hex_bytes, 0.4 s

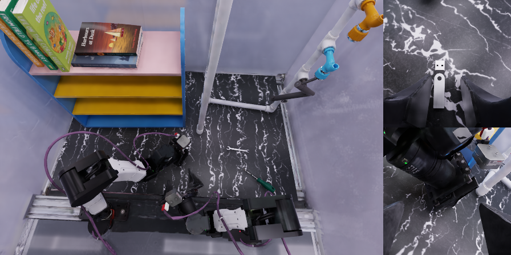R -33 765 156, -42 0 91, 81 -44 38, 96. L -15 884 302, 63 48 61, 70 -3 -71, 39. Camera 903, 2 90 44, 100 -2 0

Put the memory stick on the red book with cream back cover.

8008008008008008000748907F7767853792834FFF
